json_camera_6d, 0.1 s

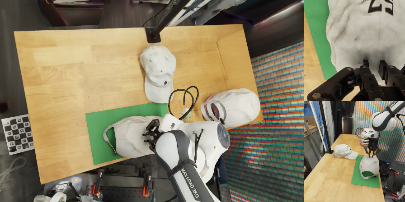R -28 144 802, -64 15 75, 15 99 -7, 17. Camera 886, 38 -12 -92
{"arm": {"position": [-0.028, 0.144, 0.802], "rotation": [0.752, -0.070, 0.656, 0.151, 0.986, -0.067], "gripper": 0.017}}

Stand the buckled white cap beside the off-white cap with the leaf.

{"arm": {"position": [-0.003, 0.137, 0.745], "rotation": [0.754, -0.067, 0.654, 0.152, 0.986, -0.075], "gripper": 0.000}}
